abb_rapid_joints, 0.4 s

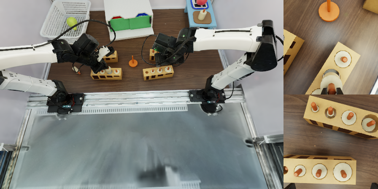R joints 68 80 60 -57 20 57, 158 -166 130, 40 6 -91, 16 -99 1, 89. L joints -58 65 41 -35 0 1, 150 162 109, 27 -44 -85, -85 -52 0, 9. Camera -291 -23 746, 39 -1 -92, -3 -100 0
T_ROB_R: MoveAbsJ [68.3,79.9,60.3,-57.3,20.2,56.6], vmax, fine, tool0;
T_ROB_R: g_MoveTo 89.4;
T_ROB_L: MoveAbsJ [-58.1,64.8,40.6,-34.6,-0.1,0.7], vmax, fine, tool0;
T_ROB_L: g_MoveTo 9.5;

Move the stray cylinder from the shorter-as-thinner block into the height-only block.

T_ROB_L: MoveAbsJ [-58.4,65.5,38.4,-31.3,-0.4,0.3], vmax, fine, tool0;
T_ROB_L: g_MoveTo 0.0;
